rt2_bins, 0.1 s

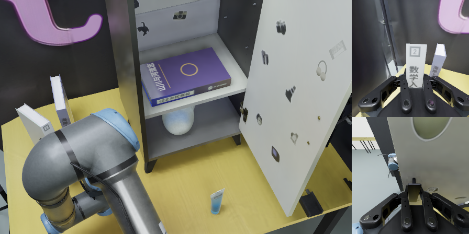R 268 -223 557, -2 82 -57, 100 3 0, 33. L 701 462 218, 85 43 -31, 46 -89 0, 37. Camera -190 322 1307, 60 -20 -77, -32 -95 0

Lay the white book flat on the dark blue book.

0 128 128 128 128 128 128 255 128 128 128 128 128 128 254
